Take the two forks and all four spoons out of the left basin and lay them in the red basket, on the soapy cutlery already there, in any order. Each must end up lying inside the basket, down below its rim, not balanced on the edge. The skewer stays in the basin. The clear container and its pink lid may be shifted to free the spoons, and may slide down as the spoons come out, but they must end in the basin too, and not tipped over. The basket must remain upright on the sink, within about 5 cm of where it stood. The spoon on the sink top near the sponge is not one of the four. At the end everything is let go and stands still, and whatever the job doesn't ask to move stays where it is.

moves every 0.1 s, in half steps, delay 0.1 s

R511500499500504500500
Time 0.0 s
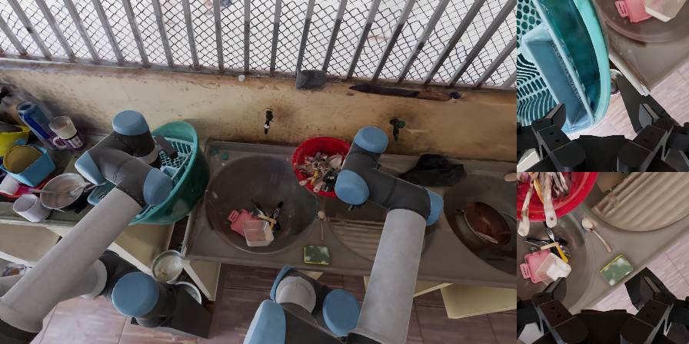C556 R569700355499600497570498428085 L418699369497600498568500427085

R543500495500514500500
R584500488500530500500
R623500473500544500500
R644500458500554500500
R653500442500558500500
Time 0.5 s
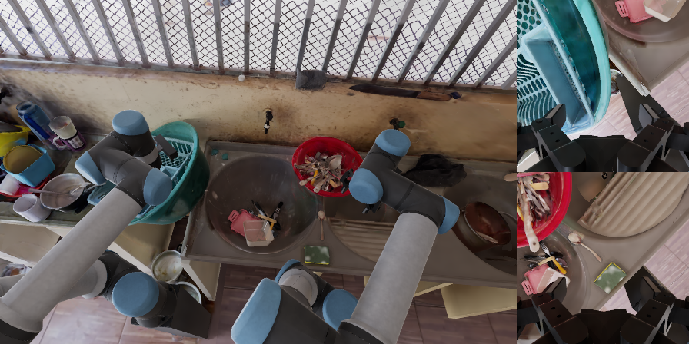C556 R588700351498600497550498414085 L418699369497600498568500427085

R646502430500556500500
R626502425500552500500
R597502433500542500500
R558502454500528500500
R525502478499512502500
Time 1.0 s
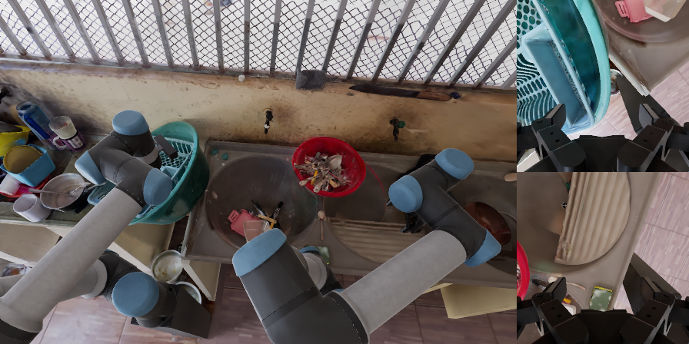C556 R615700336498600498515498401085 L418699369497600498568500427085

R504502493
hold
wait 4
L508498500
L530496496500494500500
L558490491502488499500
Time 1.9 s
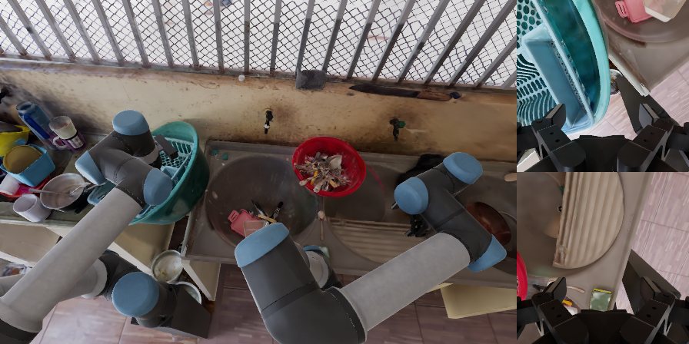C556 R615700335497600498514498401085 L419699369497600498569500427085

L583486483502484499500
L598482477502482499500
L601482472502482499500
L592484467503482497500
L575486469501486496500
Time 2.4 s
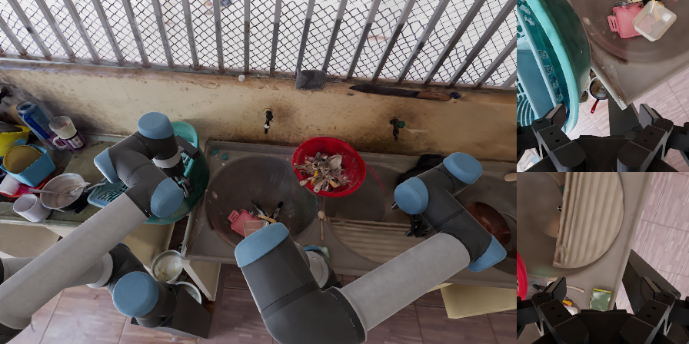C556 R615700335497600498514498401085 L440696363499600500578501437085

L548490478501490498500
L522494489
L505498497
hold
hold
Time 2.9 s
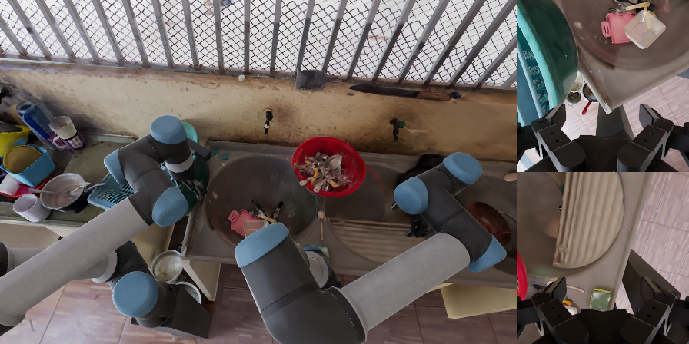C556 R615700335497600498514498401085 L446694361499600500581500441085

hold
L504502501
L514506508500494500500
L530514519498486499500
L545524531496478499500
L559534541497472497500
L572544549497466497500
L580554555495460496500
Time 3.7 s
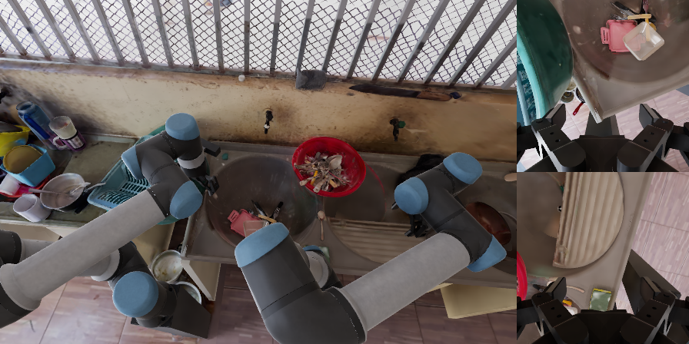C556 R615700335497600498514498401085 L456700368501600498590498456085

L589566560492454498500
L594580565492450498500
L600594567492446498500
L599608569492444498500
L598620566490442499500
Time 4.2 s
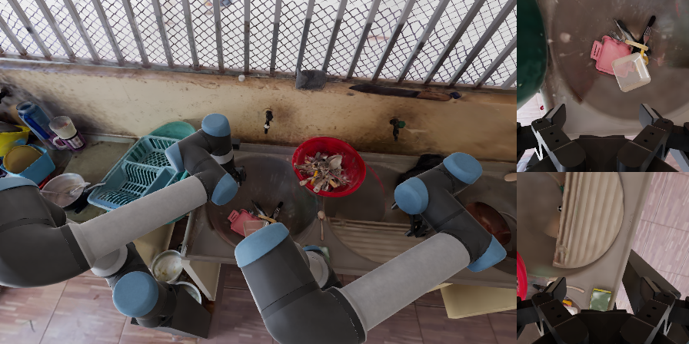C556 R615700335497600498514498401085 L478719382505600493600495494085

L593632563489440501500
L588644559487440501500
L581652553487438501500
L572658547487440501500
L562662540487440503500
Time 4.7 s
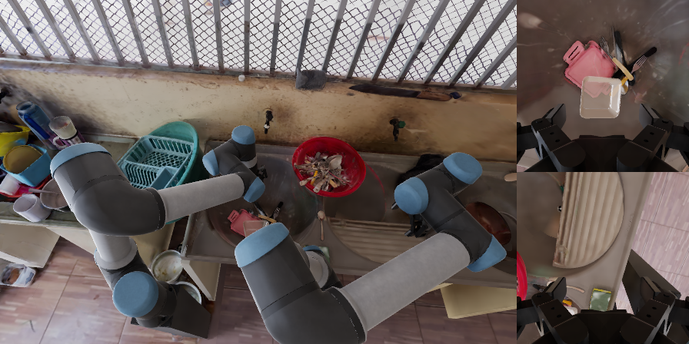C556 R615700335497600498514498401085 L498751395509599487591497541085

L551664533487442503500
L543662524486444505500
L533656515488448505500
L524648511488452505500
L515636504489456503500
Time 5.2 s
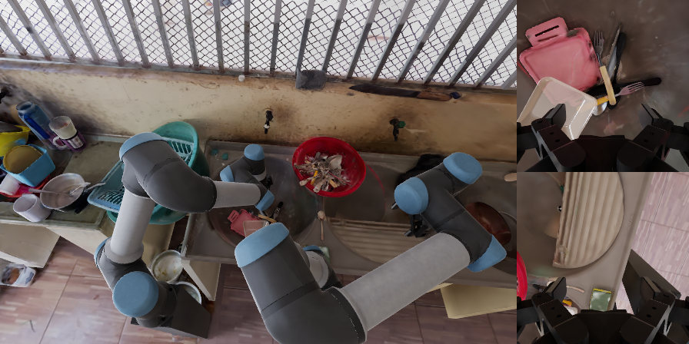C556 R615700335497600498514498401085 L508787400512598483566505575085

L510622501491462504500
L505604497491468504500
L501586496493474502500
L499564496493480502500
L497540497498488501500
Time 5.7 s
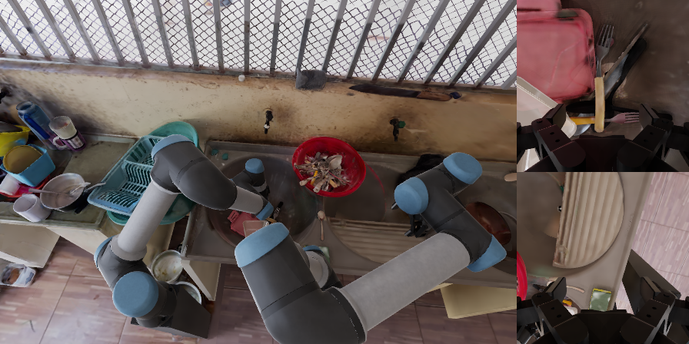C556 R615700335497600498514498401085 L510809400515597480546511588085

L496520499498494501500
L496508499
L496504499
L496504499
L496504499
L496502499
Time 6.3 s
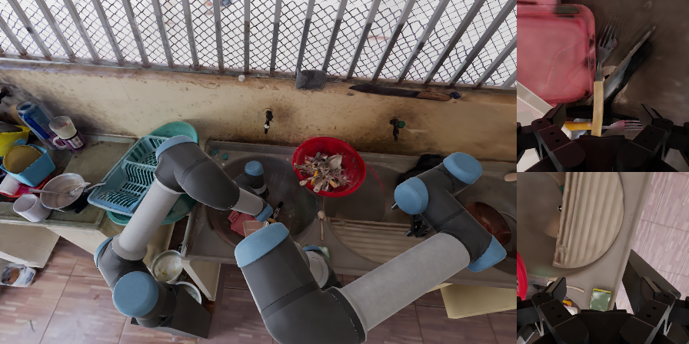C556 R615700335497600498514498401085 L510811400515597479544512589085

hold
hold
hold
hold
L501510498500502500460
L500518494500502500460
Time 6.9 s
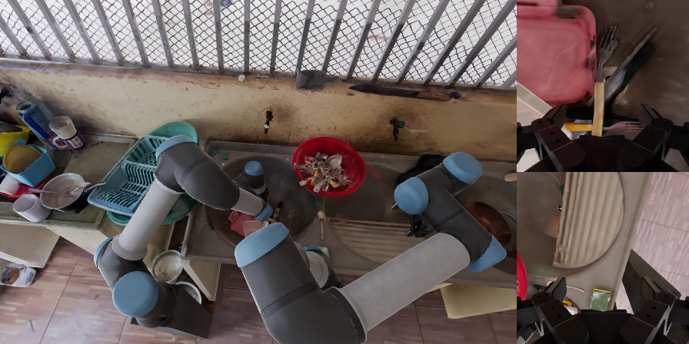C556 R615700335497600498514498401085 L509811400515597479544512589084

L500526494500504500460
L500524492500504500460
L500526492500504500472
L502524492500504500483
L502526492
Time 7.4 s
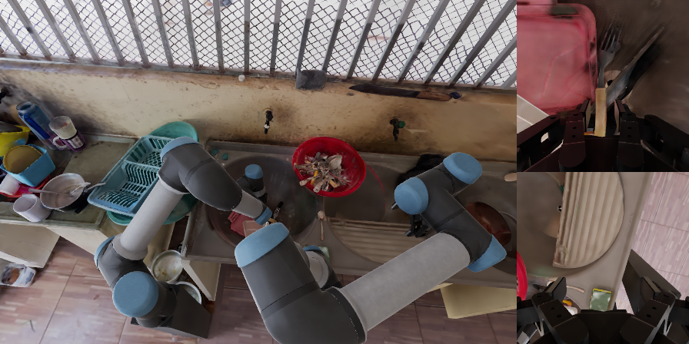C556 R615700335497600498514498401085 L509817398515597479546513588026

L504526493
L504516495
L503512497
L505510497
L505512497
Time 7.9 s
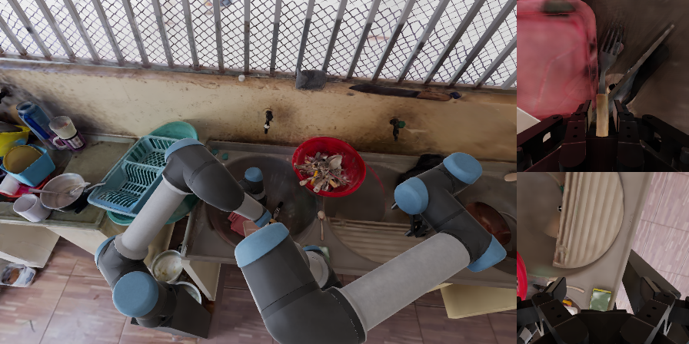C556 R615700335497600498514498401085 L509821397514597478546513588026

L505508497
L504504499502500501474
L504502499502500501474
L504500499500502500475
L502500499500502500486
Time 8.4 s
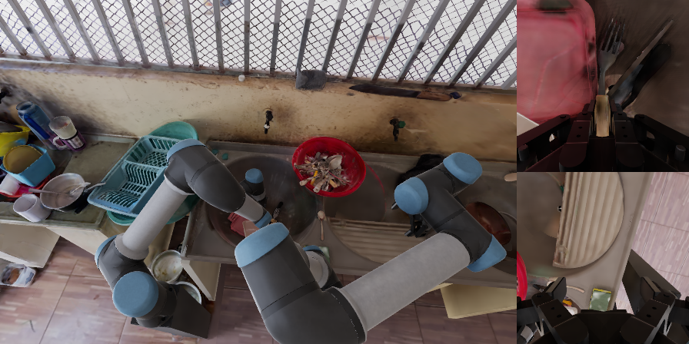C556 R615700335497600498514498401085 L509822397514597479546512588015

L502500499500502500485
L502502499500500500485
L501500498
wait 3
L500496500
L499492502
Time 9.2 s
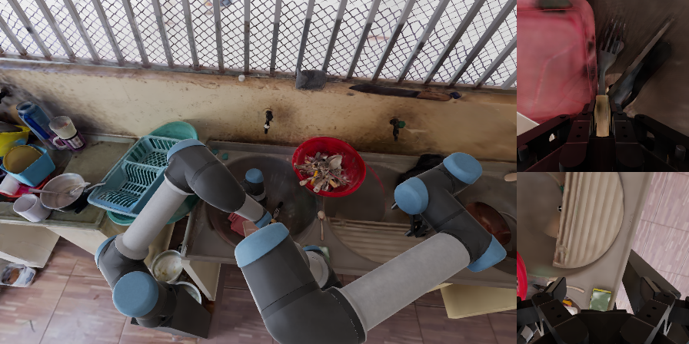C556 R615700335497600498514498401085 L509822397514597479547512588015

L499482504
L498474508
L499470510
L499470510
L500470508
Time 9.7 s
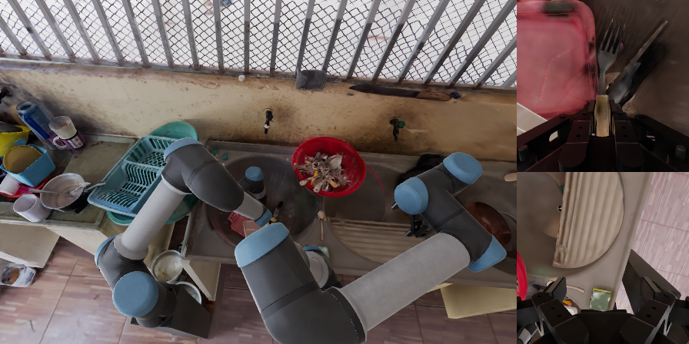C556 R615700335497600498514498401085 L509818398514597478547513587015

L499468510
L498478508
L498486506
L501492504
L501492504
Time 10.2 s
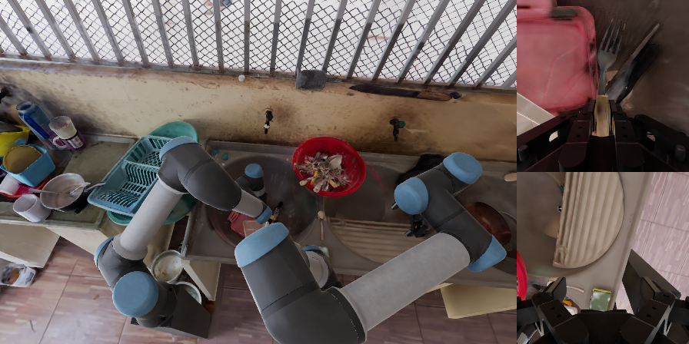C556 R615700335497600498514498401085 L508815398514597478547513587015

L501494502
L501496502
hold
hold
L505484504504502501490
L520442512509508505490
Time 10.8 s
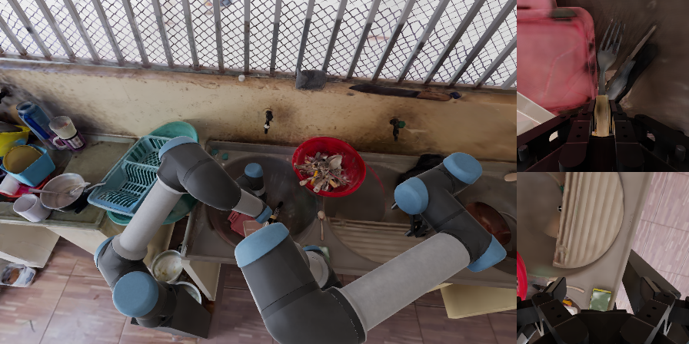C556 R615700335497600498514498401085 L509814399514597479547512587015

L536382520518518509490
L548318521527526514490
L550268516537532516490
L540228505541536517490
L523208492543538518490
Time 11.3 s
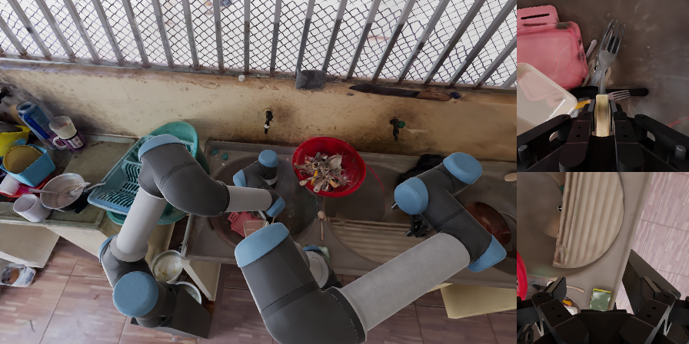C556 R615700335497600498514498401085 L517772403501600499563500578015

L501204480543538518490
L484220469541534515490
L470256467536530514490
L467310470528522510490
L475380479517514507490
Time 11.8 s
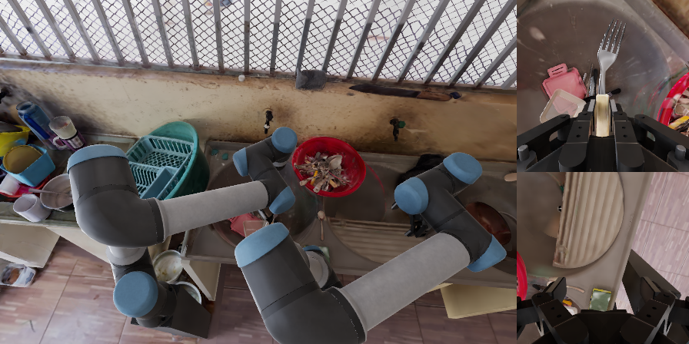C556 R615700335497600498514498401085 L513713397493595530581488558015

L491448489508506502490
L501486498
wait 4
L508502502
L526502509499494498490
L554504521495488495490
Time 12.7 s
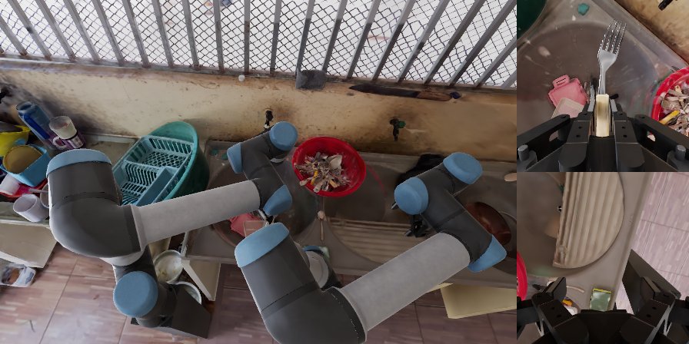C556 R615700335497600498514498401085 L513706396493594533582487556015

L584508533492480492490
L606516543491476489490
L623526552489472487490
L633538559488468484490
L638550564485464486490
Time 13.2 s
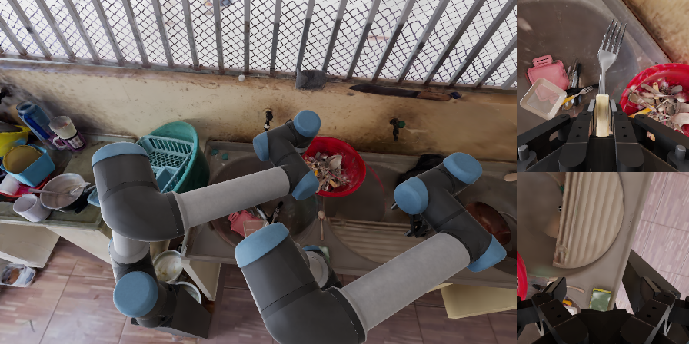C556 R615700335497600498514498401085 L537710406496597525569484571015

L639564567483462485490
L635576566483460485490
L626588563483462485490
L612594560483462487490
L599598556482464489490
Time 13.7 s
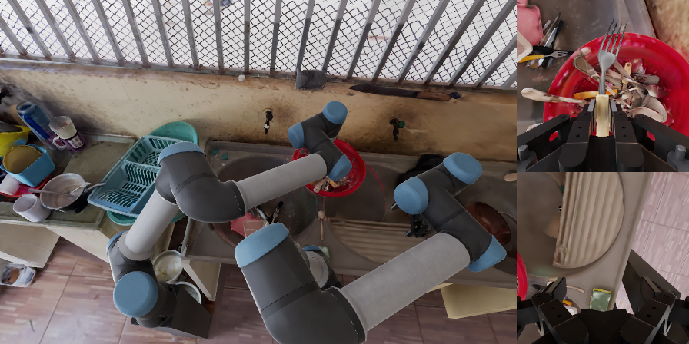C556 R615700335497600498514498401085 L568726420503599512543488590015

L581596547484466491490
L566590541488470492490
L547580532489476495490
L533562523491482495490
L519542513494488498490
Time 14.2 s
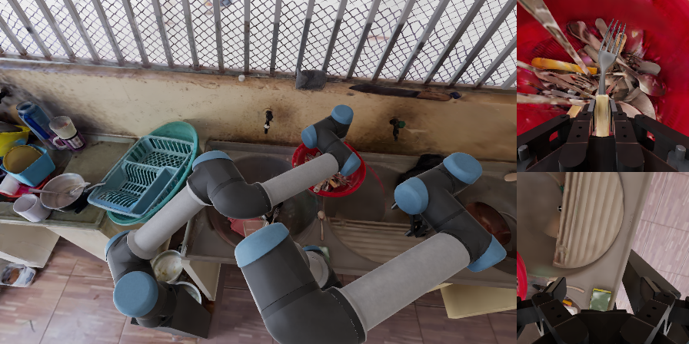C556 R615700335497600498514498401085 L583744429507600503522495598015

L507522506496494499490
L499512502
L498508501
L498508501
L498506501
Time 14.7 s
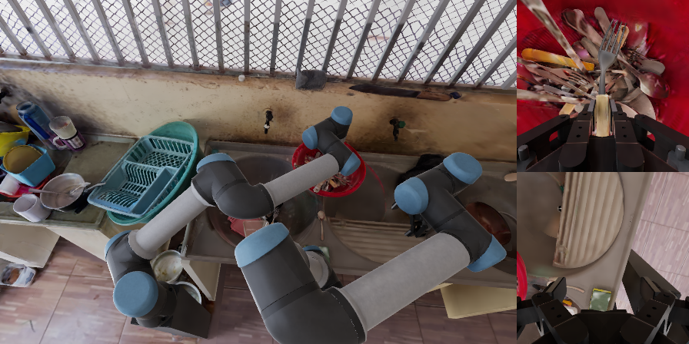C556 R615700335497600498514498401085 L583746429508600502519497598015

L498506499
L498504499
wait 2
L500514500
L500522500
L500520500
L500518500
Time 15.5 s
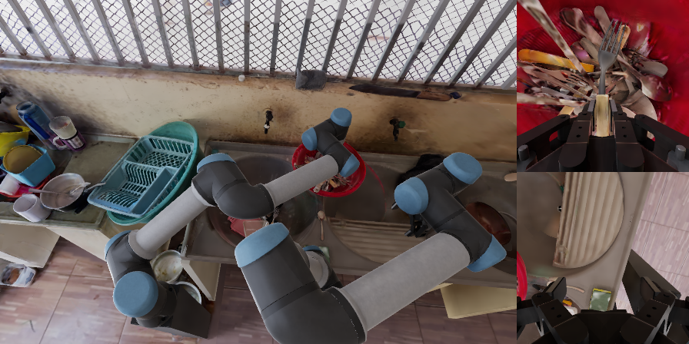C556 R615700335497600498514498401085 L583749429508600502519497598015

L500520500
L500524500
L500520500
L500518500
L500512500
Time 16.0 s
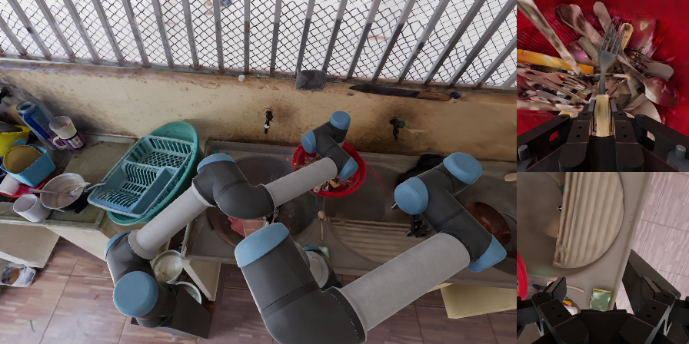C556 R615700335497600498514498401085 L583753429508600502519497598015

L498510499
L498510499
L500508500
L502502501
L500500500502500501514
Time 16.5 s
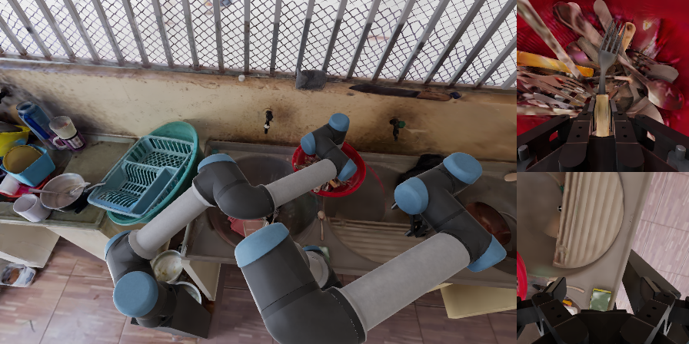C556 R615700335497600498514498401085 L583755429508600502519497598015

L500498500502500501511
L500496500500500500511
L502492499500500500505
L501490498
L500484500
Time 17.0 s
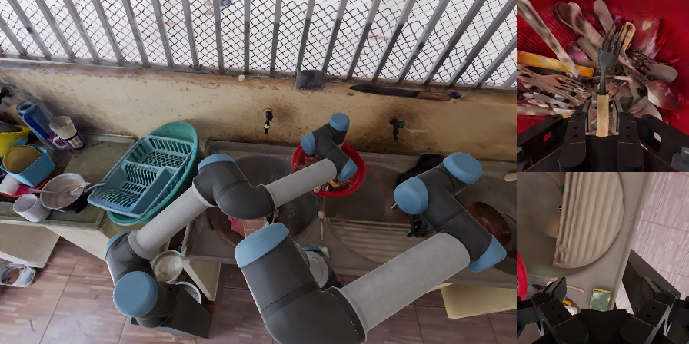C556 R615700335497600498514498401085 L583755429507600502519497598026

L500472500
L502464501
L502468501
L502478501
L502486501
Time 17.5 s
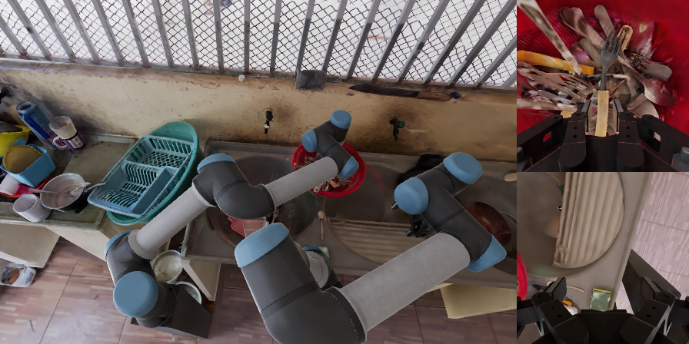C556 R615700335497600498514498401085 L583751429507600502519497598026

L502490501
L502490501
L502490501
L502490501
L502494501
L500496500
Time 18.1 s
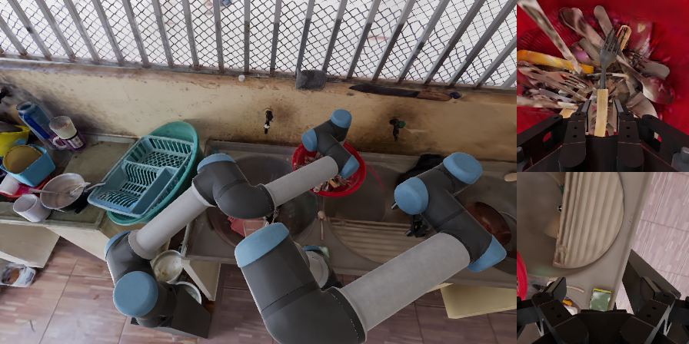C556 R615700335497600498514498401085 L583750429507600502519497598026

hold
hold
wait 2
L498498499500502500500
L492488498501508498500
L481474495501514496500
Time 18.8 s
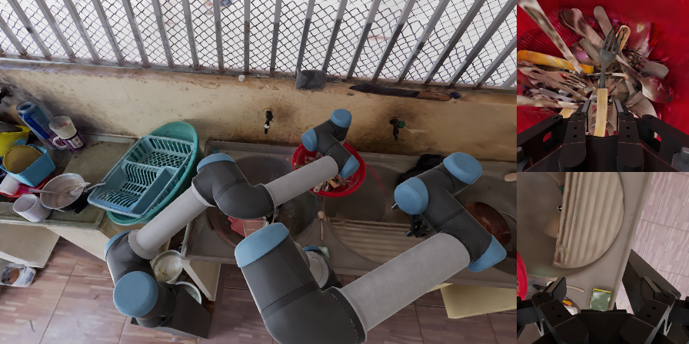C556 R615700335497600498514498401085 L583749429507600502520496598026

L467460493502522494500
L455448490504528495500
L442440486504536493500
L429434479506540491500
L414434472506544491500
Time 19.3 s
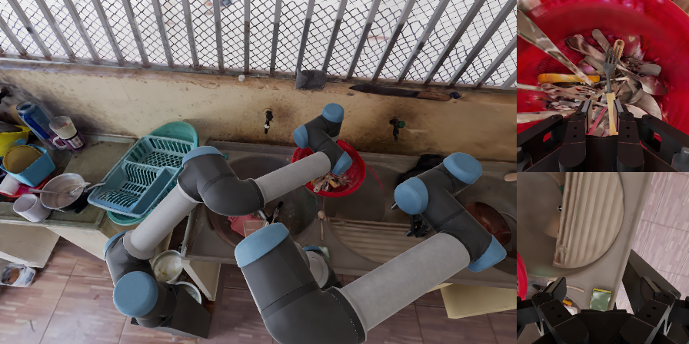C556 R615700335497600498514498401085 L573737426513599502543492590026

L404434465509546490500
L393436458511548491500
L383442450511550491500
L376450444513550491500
L374460439513550491500
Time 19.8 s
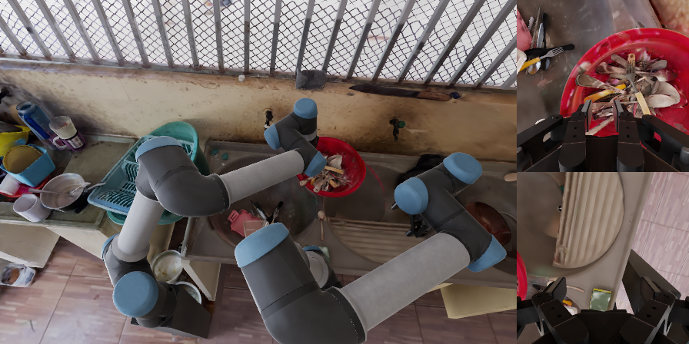C556 R615700335497600498514498401085 L549723416522598504572481566026

L373470434515548492500
L377480433515546492500
L381488434515542492500
L393496438514538494500
L406500443512532495500
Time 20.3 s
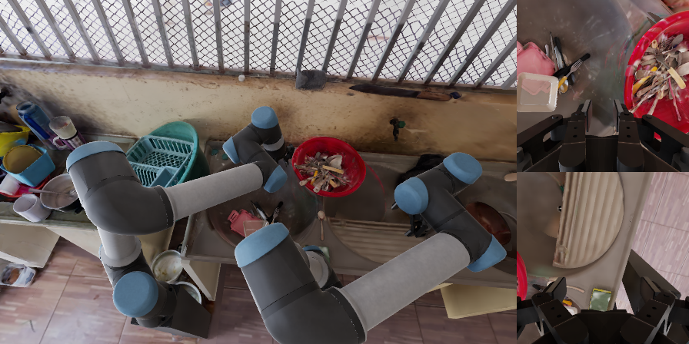C556 R615700335497600498514498401085 L522718401530595506589470534026

L424506452509526496500
L441506465507520498500
L464506480504512499500
L482504491
L494504498
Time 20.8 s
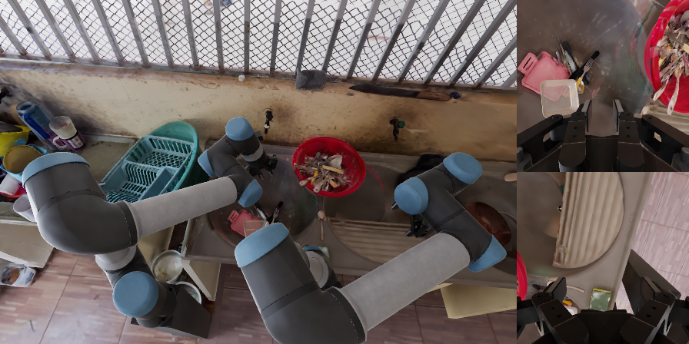C556 R615700335497600498514498401085 L510719393533594507592466519026

L498502501
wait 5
L505516504501504502500
L518550517503512505500
L535600532507526512500
L548652546510538517500
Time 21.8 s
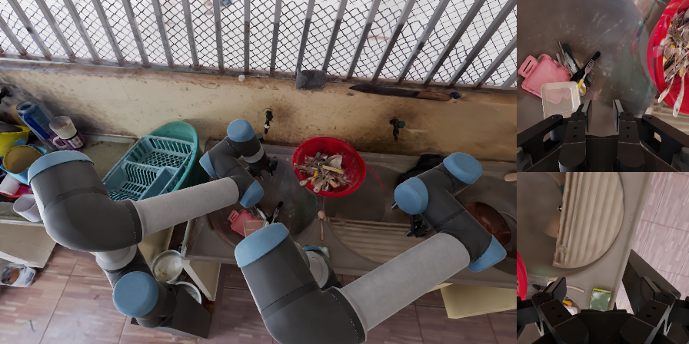C556 R615700335497600498514498401085 L512727396530595506594469513026

L551698549512548524500
L546732546512554526500
L534752536509558527500
L518756526508560525500
L503746513506556524500
